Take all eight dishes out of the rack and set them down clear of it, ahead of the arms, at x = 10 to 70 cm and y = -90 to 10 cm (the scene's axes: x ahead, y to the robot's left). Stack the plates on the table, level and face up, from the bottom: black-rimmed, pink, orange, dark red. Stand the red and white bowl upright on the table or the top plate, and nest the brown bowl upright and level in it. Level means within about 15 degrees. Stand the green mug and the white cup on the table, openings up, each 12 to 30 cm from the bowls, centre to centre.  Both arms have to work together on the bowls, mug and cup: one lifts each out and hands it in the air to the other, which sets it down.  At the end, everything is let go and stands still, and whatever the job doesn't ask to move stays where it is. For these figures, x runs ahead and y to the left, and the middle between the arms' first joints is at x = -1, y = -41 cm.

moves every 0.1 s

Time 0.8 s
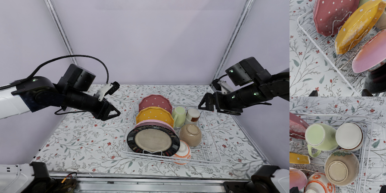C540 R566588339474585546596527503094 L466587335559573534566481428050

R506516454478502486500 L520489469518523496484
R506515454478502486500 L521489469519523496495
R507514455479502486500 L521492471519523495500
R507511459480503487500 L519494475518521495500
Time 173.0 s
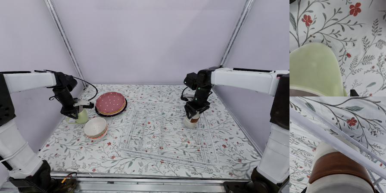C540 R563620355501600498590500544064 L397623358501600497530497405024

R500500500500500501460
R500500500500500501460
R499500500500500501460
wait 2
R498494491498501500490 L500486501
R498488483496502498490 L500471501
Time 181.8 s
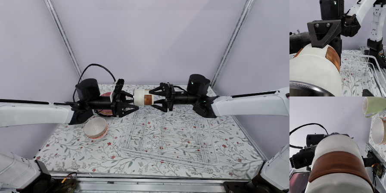C540 R501577345400502501502600497064 L490578338600504500500498400051

L500499500500500500460
L500499500500500500460
L500499500500500500462
L499500500500500500488
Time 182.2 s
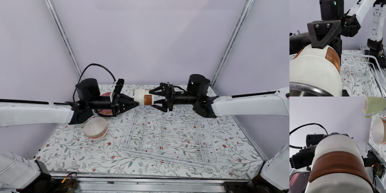C540 R501577345400502501502600497064 L490578339600504500500498400006

L499500500500500500495
L499500500499500500495
L499500500499500500495
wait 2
R500499500500499500528
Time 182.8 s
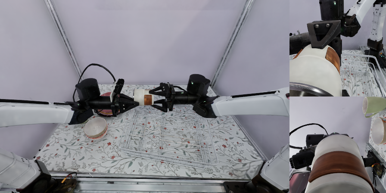C540 R501577345400502501502600497064 L490578339600504500500499400006

R500499500500499500528
R500499500500499500526
L500498499
R500502499 L500497500
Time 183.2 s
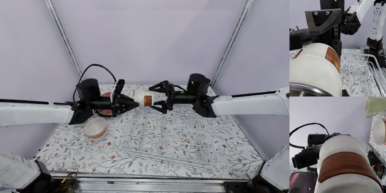C540 R501577345400501501501600498091 L490579338600505500500496400006

R500502499 L500497500
R500502499 L500497500
R511502500 L485497500502500502495
R522502500 L470498500502500505495
R530502500 L459499499502501508495
R538506500 L451501496503502513495
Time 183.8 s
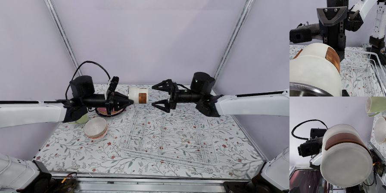C540 R506574345400500500500600499091 L483577341600508504504498400006

R540510499 L451509491502504517495
R536513497497500498500 L457514488500506519495
R534514497497500498500 L456514485500507520495
R533514496497499498500 L454516481499508521495
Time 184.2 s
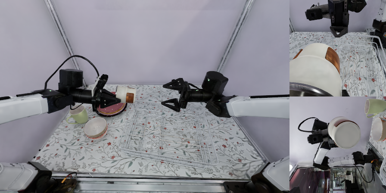C540 R515573345400500501500600500091 L471577342597522506506502400005

R531514497497499498500 L456516478498508520495
R526514497496499498500 L454516473497509519495
R520514497496499498500 L454516470496509519495
R516515496496499498500 L456517472496508518495
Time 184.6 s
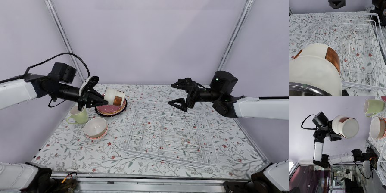C540 R523573345400499501499600501091 L455579341590543506503506400005

R511515498496500498500 L455518473495507519495
R508515499495500498500 L455519471495507519495
R505515499495500498500 L457516472495507518495
R505515500495501498500 L457515472495507518495
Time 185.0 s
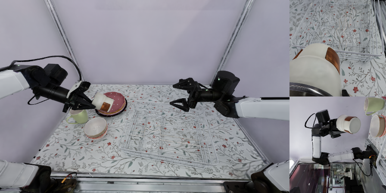C540 R525573344400499499499600501091 L441584338580560505501507400005

R505515501495501498500 L457514472495507518495
R505515501495501498500 L459512473495506517495
R504513501496501498500 L458513472495506517495
R502509501497501499500 L458513472495506517495
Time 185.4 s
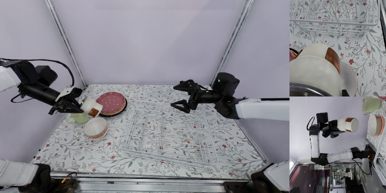C540 R526575344400500500500600499091 L430587336569572505499509400005

R501506501 L461512473495505516495
R500504501 L460512472495505517495
R500502501 L460511472496505517495
L462510472496505516495
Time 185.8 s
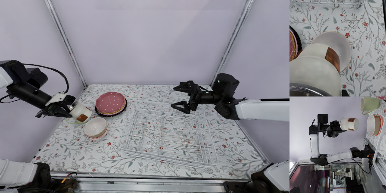C540 R526576344400501500501600498091 L414592333552585506496509401005

L462513471496505516495
L463517471495505517495
L466519471493505515495
L467526472493505516495
